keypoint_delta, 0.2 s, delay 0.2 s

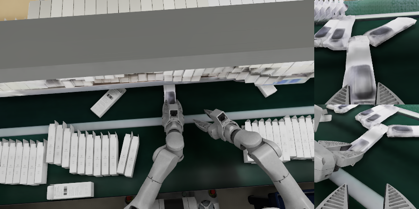R 182 1228 392, -44 71 55, 77 -1 64, 60. L 52 1300 489, -1 59 81, 100 -1 1, 44. Camera 1313, -1 94 35, 100 2 0

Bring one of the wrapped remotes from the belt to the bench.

R500500500497500497504500503 L500501501496500500505500500
